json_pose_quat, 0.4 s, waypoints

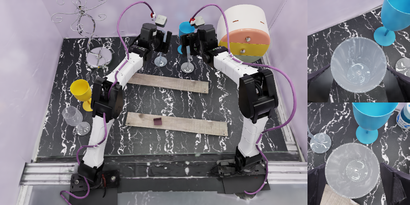R 541 -161 159, 84 22 -49, 25 -97 0, 81. L 595 -23 152, 80 -44 -41, -48 -88 0, 77. Camera -174 47 962, 47 -1 -88, -8 -100 -3
{"right": {"position": [0.541, -0.161, 0.159], "rotation": [0.064, -0.856, -0.110, -0.500], "gripper": 0.081}, "left": {"position": [0.595, -0.023, 0.152], "rotation": [0.135, 0.813, -0.208, 0.526], "gripper": 0.077}}

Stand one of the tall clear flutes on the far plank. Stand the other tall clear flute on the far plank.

{"right": {"gripper": 0.041}, "left": {"position": [0.595, -0.024, 0.155], "rotation": [0.135, 0.811, -0.208, 0.529], "gripper": 0.041}}
